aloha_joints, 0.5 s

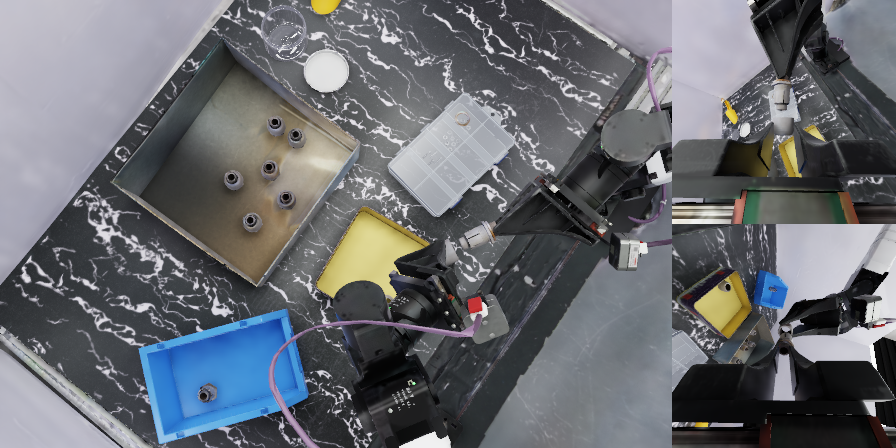R joints 47 44 47 -29 -34 -110, 148 -46 291, 10 92 -37, -6 38 92, 19. L joints -31 71 64 -36 63 68, 191 30 275, -18 -94 -30, -83 31 -46, 31. Camera 274 166 1027, 8 -11 -99, -80 -59 0
[-0.546, 1.231, 1.112, -0.621, 1.094, 1.184, 0.34, 0.822, 0.767, 0.817, -0.500, -0.588, -1.928, 0.20]

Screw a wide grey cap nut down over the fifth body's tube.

[-0.546, 1.231, 1.112, -0.621, 1.094, 1.184, 0.00, 0.833, 0.815, 0.826, -0.500, -0.576, -2.012, 0.00]
